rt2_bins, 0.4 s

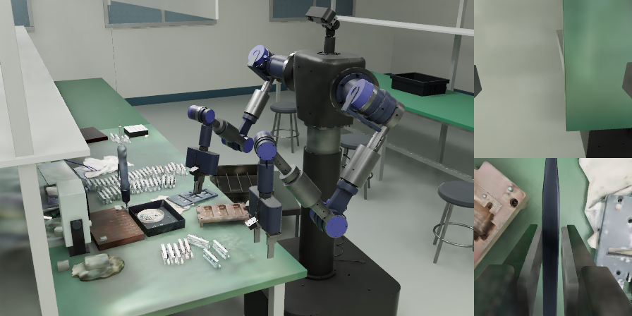R 464 -104 92, 21 11 -97, 48 -88 0, 11. L 417 482 143, 1 -1 -100, 3 -100 1, 90. Camera 936 1678 903, -32 -88 -34, -94 34 0

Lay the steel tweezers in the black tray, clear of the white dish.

0 151 137 124 129 128 118 234 128 128 128 128 128 128 1
